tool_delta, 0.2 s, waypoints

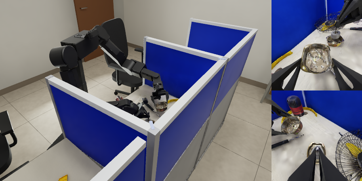R 78 806 886, 81 58 7, 9 -1 -100, 7. L 180 822 1033, 7 39 -92, -97 23 3, 83. Camera 912, 0 56 83, 100 0 0

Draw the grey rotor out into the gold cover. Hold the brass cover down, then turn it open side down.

R499499502501500500493 L500500500500500500481
